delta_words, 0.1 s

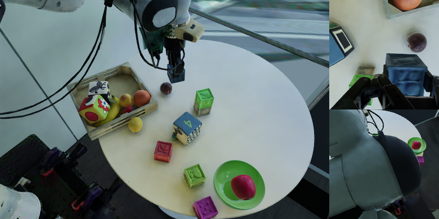R 34 572 597, 1 100 0, -28 0 96, 50. Camera 758, 0 81 59, 100 0 0

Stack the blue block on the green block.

R right 58 up 7 near 27 tipaway 0 close 41
